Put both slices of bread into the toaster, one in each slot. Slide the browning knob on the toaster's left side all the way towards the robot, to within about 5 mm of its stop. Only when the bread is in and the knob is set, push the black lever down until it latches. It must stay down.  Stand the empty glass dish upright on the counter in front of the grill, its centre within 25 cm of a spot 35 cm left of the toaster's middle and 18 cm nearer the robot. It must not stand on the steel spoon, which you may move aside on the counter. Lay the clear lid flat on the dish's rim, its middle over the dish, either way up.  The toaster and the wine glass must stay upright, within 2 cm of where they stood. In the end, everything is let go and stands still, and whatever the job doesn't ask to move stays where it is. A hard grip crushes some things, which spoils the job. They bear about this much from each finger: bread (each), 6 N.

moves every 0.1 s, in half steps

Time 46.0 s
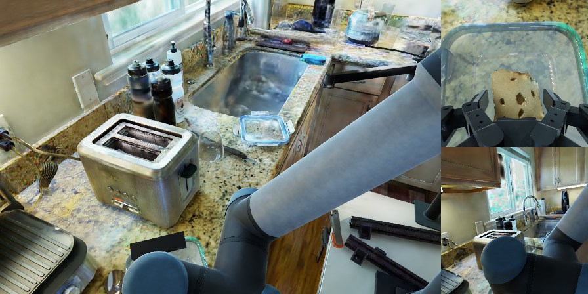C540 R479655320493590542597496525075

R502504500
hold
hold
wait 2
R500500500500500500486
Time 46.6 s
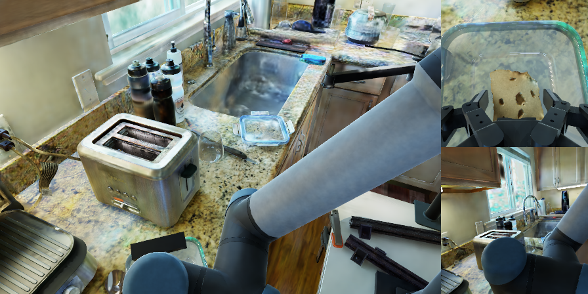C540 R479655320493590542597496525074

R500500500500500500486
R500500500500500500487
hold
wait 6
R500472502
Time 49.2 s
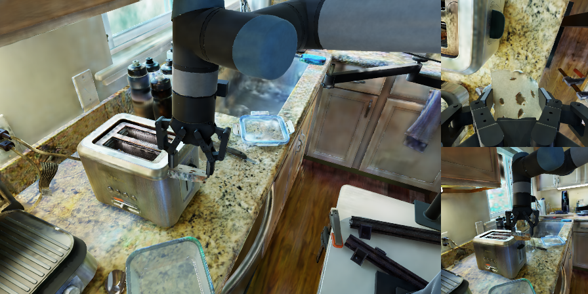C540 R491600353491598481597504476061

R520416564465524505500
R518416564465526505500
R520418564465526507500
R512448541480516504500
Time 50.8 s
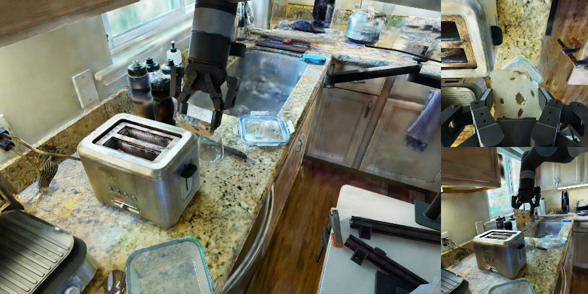C540 R492584367483589457592499460061

R434498546469492509500
R418502561461492514500
R409510572456496516500
R404520582454498518500
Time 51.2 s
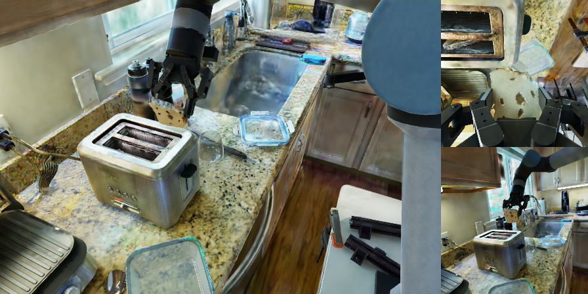C540 R477584378478574436594498465061

R406528586454502520500
R412538584456506520500
R422544579460508518500
R438544567468508515500
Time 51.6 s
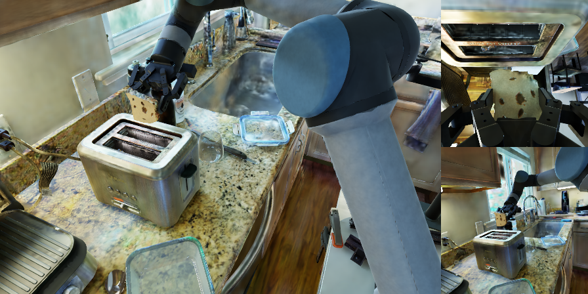C540 R461590392468551420593499462061

R455538554477508512500
R475526534485506507500
R490514519494504503500
R499506508
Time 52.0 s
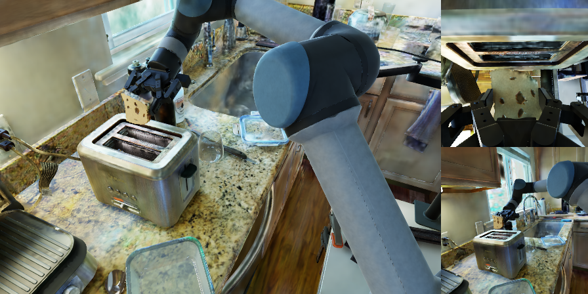C540 R456594397463542417592500460061

R502504504
hold
hold
R502498502
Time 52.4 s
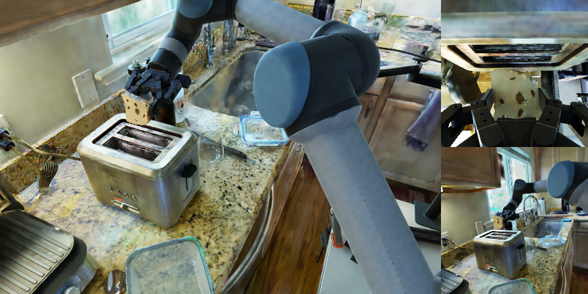C540 R456595397463542417591500459061

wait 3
R502510500
R502524500
R502532500
R502532498
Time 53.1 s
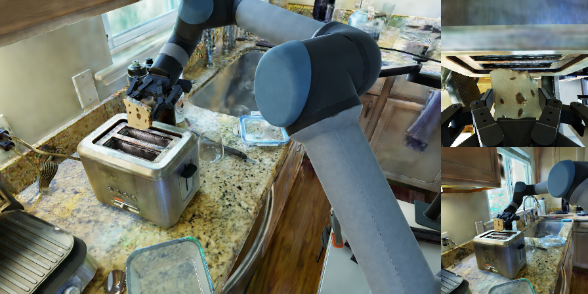C540 R456599398463542417591500459061

R502530498502500498500
R502530498506500497500
R502532500510500497500
R500532498510500497500
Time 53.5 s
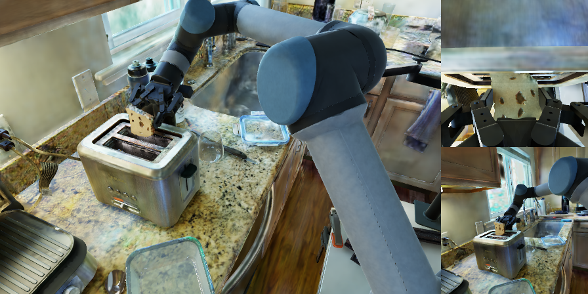C540 R457605398463546419591500459061

R498520496506500497500
R497512494512500495500
R499508494519498494500
R499510492527498490500
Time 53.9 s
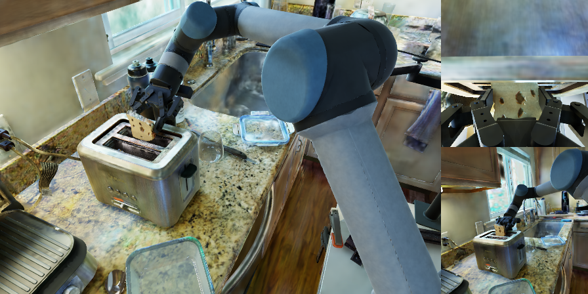C540 R457608398465555424591501459061

R497508492525498490500
R497508492527500490500
R497508494525500492500
R497508494527500490500
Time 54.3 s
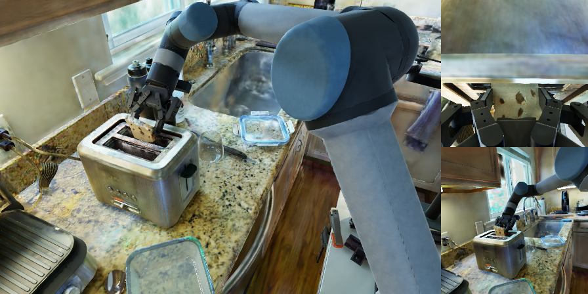C540 R456609397468568434591503459061

R497508494525500490500
R499508494527500492500
R499506494527500494500
R498506496527500494500
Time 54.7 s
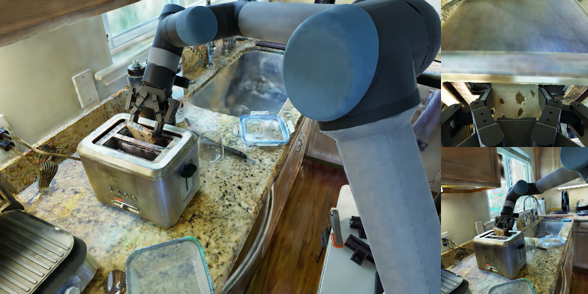C540 R456611397471580447591506459061

R498506496527502492500
R498508498527502492500
R498506496527502492500
R496506498525500494500
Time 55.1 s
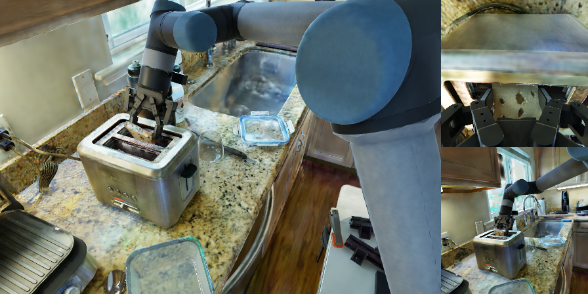C540 R456612397474589462591508459061

R498506496525502494500
R498508498527502492500
R498508496527502490500
R496510496527502490500
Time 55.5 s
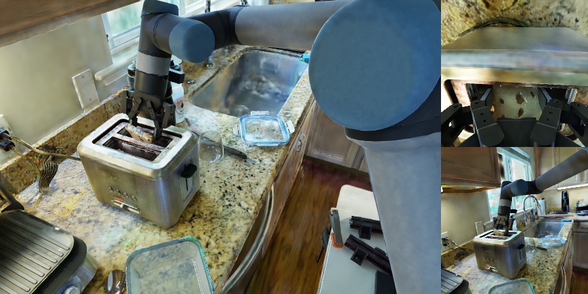C540 R456614397478595478591511459061

R496512496525502490500
R496512496519502492500
R496510496512500495500
R498508496508500497500
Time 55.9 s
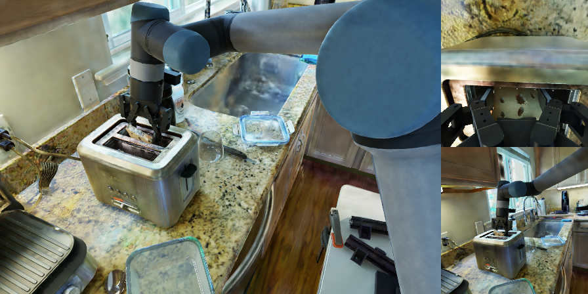C540 R456615397482598488590511459061

R498508496506500497500
R498508498506500497500
R496508496506500497500
R498508496
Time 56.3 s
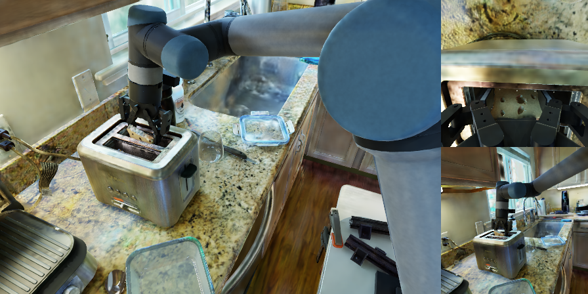C540 R456617397484598493591512459061

R498506496
R498508498
R498508498502500498500
R498510498
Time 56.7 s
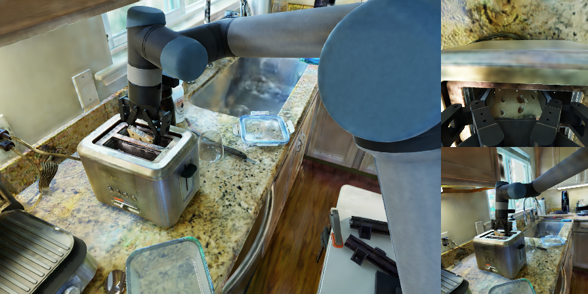C540 R456617397484599494590512459061

R498510496502500496500
R498510496
R498512496502498496500
R498512498
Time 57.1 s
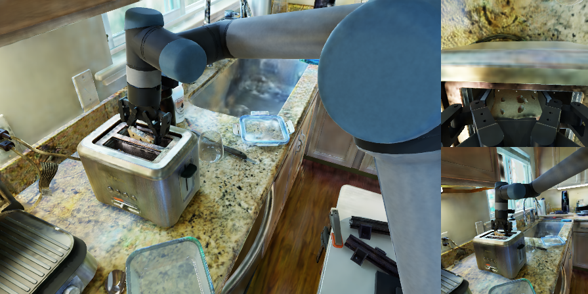C540 R456618397486599495591511459061

R496514498502500496500
R496514498
R498512498
R498508498
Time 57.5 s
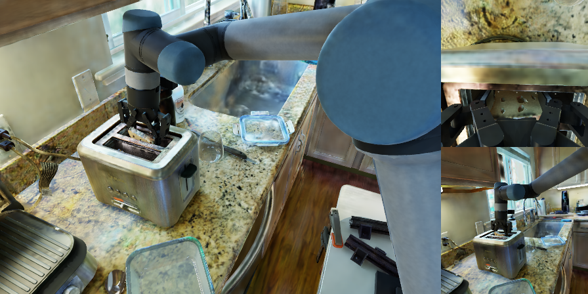C540 R456619397487599496591511459061

R498508498
R498508498
R498508498
R498506498
hold
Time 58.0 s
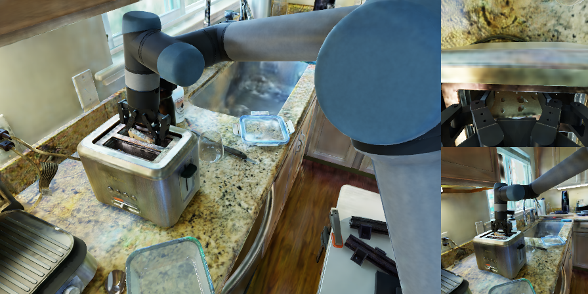C540 R455619397487599496591510459061

hold
hold
hold
R500500500500500500513
R500500500500500500513
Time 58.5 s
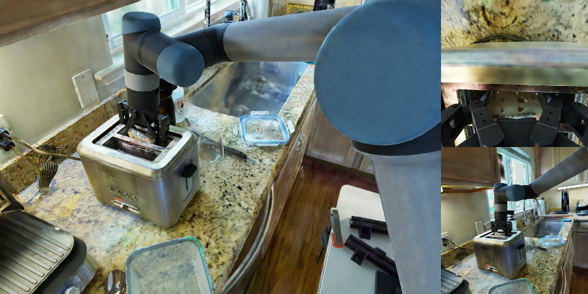C540 R455620397487599496591510459068

R500500500500500500513
hold
hold
hold
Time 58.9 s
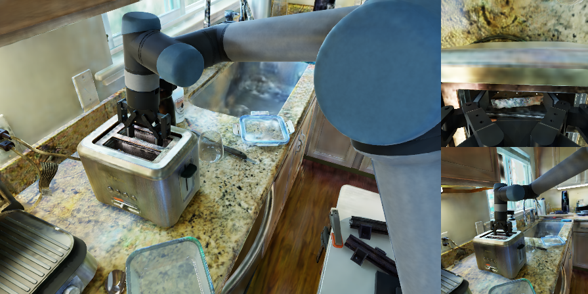C540 R455620397487599496591510459074

hold
hold
hold
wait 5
R502468498508500505500
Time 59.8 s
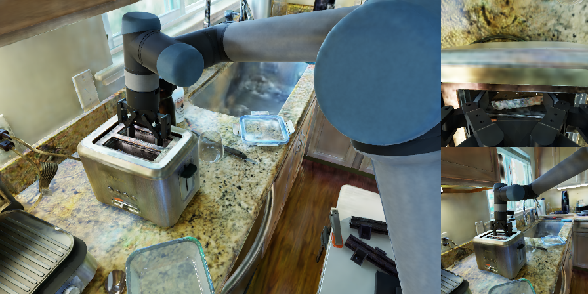C540 R455619397487599496591510459074

R502438498515500509500
R498418478526502504494
R492422457530504497494
R488430431535506487484
